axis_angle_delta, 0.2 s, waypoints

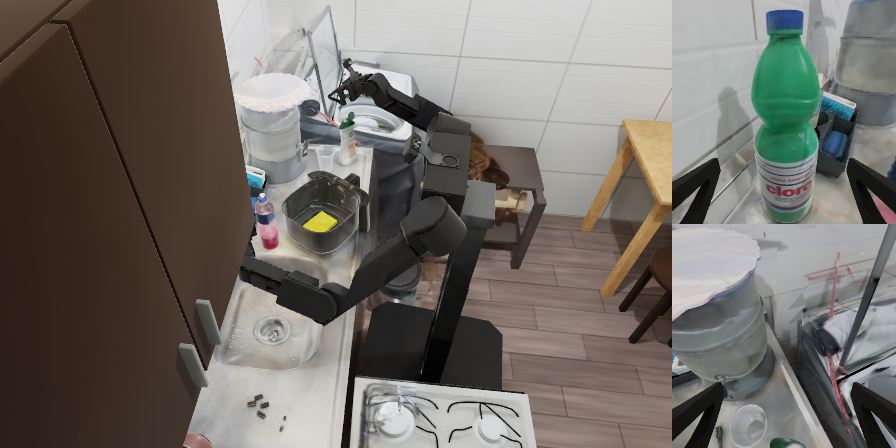R 531 -474 470, 86 -27 -44, -30 -95 0, 99. L 755 113 315, 60 -80 -11, -80 -60 0, 99. Base. Camera 159 1113 1470, 16 -67 -73, -97 -23 0

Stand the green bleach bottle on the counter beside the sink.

right position: -3.8 0.7 -4.0; rotation: -0.10 -0.15 -0.98 5.4
left position: -0.1 0.0 -0.4
